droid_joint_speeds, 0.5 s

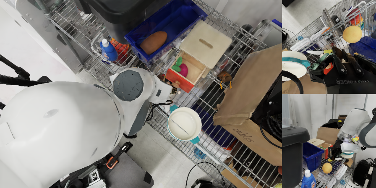R joints -17 38 7 -129 -34 189 51, 595 -23 67, 37 7 -93, 43 87 24, 29. Camera 393 -163 821, 18 18 -97, 70 -72 0

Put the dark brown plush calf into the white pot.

[-0.84, -0.03, 0.69, 0.31, 0.28, -1.05, -0.61, 1.00]
